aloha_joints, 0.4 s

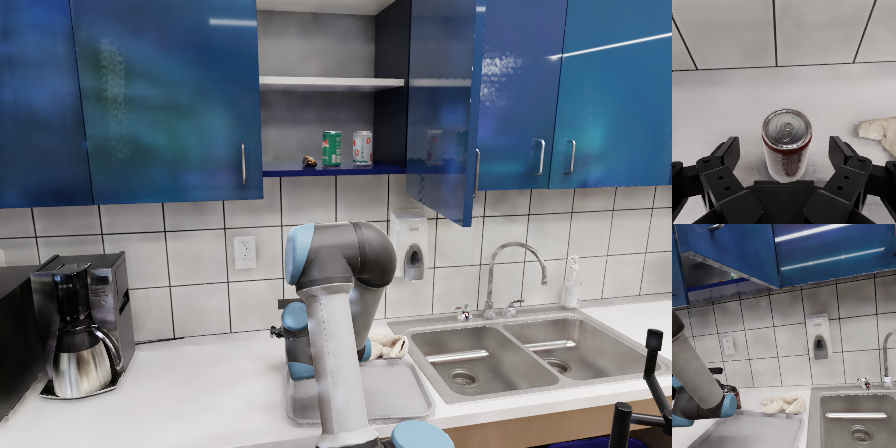R joints -174 -61 121 -204 -98 6, 648 165 123, 81 -6 -58, -7 -100 0, 79. Camera -686 313 784, 95 -20 -22, -21 -98 0
[-3.042, -1.070, 2.106, -3.558, -1.708, 0.099, 0.93]

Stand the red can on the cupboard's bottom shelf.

[-3.049, -1.015, 2.083, -3.592, -1.703, 0.095, 1.00]
